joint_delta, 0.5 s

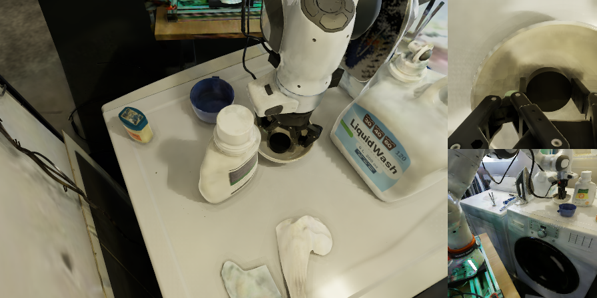R joints 3 40 4 -78 -3 119 38, 730 71 17, 0 -1 -100, 52 85 -1, 49. Camera 1047 -65 595, -46 1 -89, 4 100 -1

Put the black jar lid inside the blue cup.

R483442505483504460425459
